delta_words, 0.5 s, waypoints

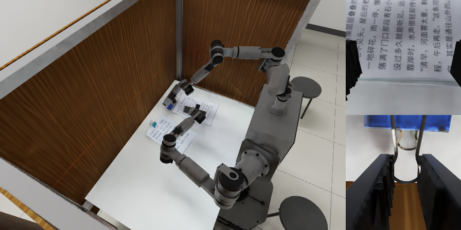R -57 1157 985, -41 89 20, -44 0 -90, 19. L 167 1119 858, 22 79 57, 93 0 -37, 72. Camera 1207, 0 80 60, 100 0 0

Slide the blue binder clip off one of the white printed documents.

R left 4 down 1 near 7 tipaway 0 close 19 L right 0 tipaway 0
